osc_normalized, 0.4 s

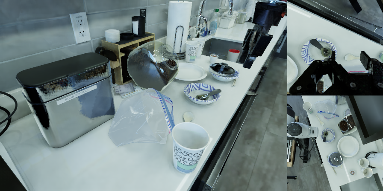R 378 45 204, 1 16 -99, -73 68 11, 56. Camera 77 558 410, 74 -38 -55, -45 -89 0

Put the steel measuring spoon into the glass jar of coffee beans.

[0.247, -0.097, -0.162, 0.227, -0.167, 0.500, 0.00]
